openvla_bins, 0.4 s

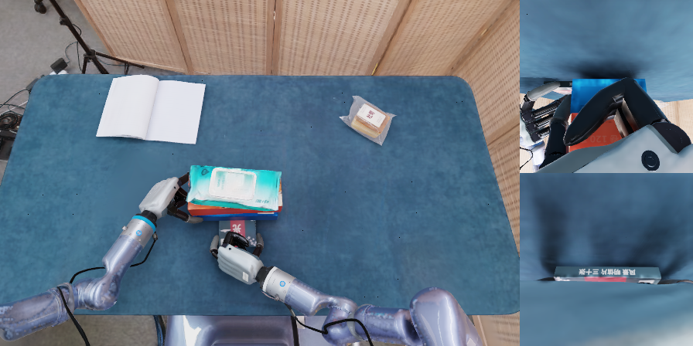R -57 168 814, -2 -22 98, -100 3 -1, 95, tips -34 69 137, -44 151 145, -40 75 88, -58 70 83, -71 71 70. L -158 75 821, 85 18 50, -3 -93 37, 90, tips 5 76 135, 17 156 145, 25 77 92, 37 78 76, 51 81 63. Camera 834, 1 -37 -93

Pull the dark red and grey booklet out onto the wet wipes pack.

129 128 128 128 129 128 198 128 128 128 128 128 128 128 128 128 128 128 128 128 128 128 128 128 128 128 128 128 182 128 128 128 128 128 128 128 128 128 128 128 128 128 128 128
